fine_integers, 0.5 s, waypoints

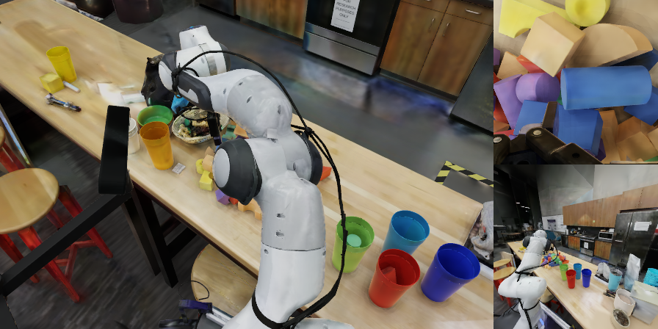R 511 437 102, -14 -24 -96, 84 48 -25, 87. Camera -196 -18 871, 61 31 -73, 44 -90 -1
51098,43720,10215,-15291,-27013,4427,8719

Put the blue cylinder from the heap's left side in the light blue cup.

50094,42241,5897,-15717,-26867,4593,8765
